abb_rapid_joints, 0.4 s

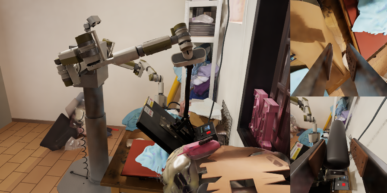R joints 18 46 -48 -27 -85 97, 643 -334 662, 15 89 -42, 97 -5 24, 42. L joints 20 75 -82 -81 57 -39, 489 5 187, 2 -45 -89, -43 -81 40, 22. Camera 532 -1494 905, -10 93 -34, 99 10 0
T_ROB_R: MoveAbsJ [18.2,46.0,-48.3,-26.6,-85.3,96.8], vmax, fine, tool0;
T_ROB_R: g_MoveTo 41.6;
T_ROB_L: MoveAbsJ [20.5,74.6,-82.2,-81.2,56.5,-38.9], vmax, fine, tool0;
T_ROB_L: g_MoveTo 21.9;

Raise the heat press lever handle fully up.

T_ROB_R: MoveAbsJ [18.2,47.6,-45.7,-26.6,-86.5,96.8], vmax, fine, tool0;
T_ROB_R: g_MoveTo 40.2;
T_ROB_L: g_MoveTo 22.2;
